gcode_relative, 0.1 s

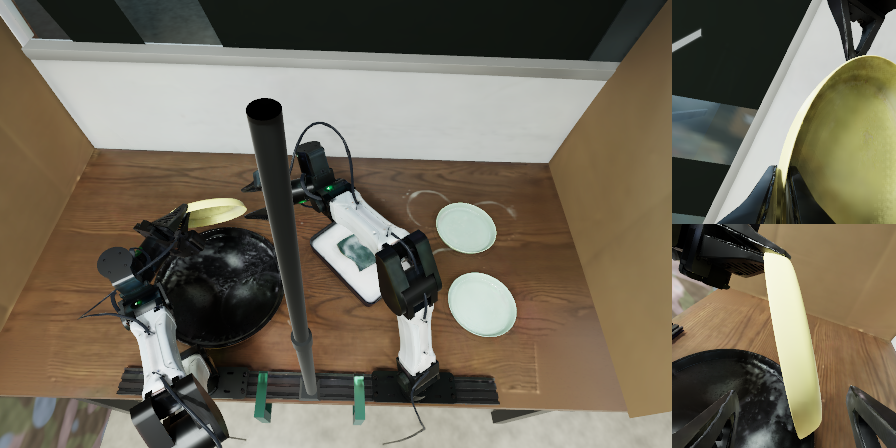R 342 153 285, -15 97 -22, 94 20 27, 61. L 293 277 321, 92 -38 10, -8 -43 -90, 6. Camera -168 -39 987, 55 -1 -84, 2 -100 3

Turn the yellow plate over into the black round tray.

T1 G91 G1 X0.0 Y0.0 Z0.0 A0.0 B0.0 C0.0 S61.6
T2 G91 G1 X0.1 Y0.4 Z-0.1 A0.1 B0.0 C0.4 S0.0
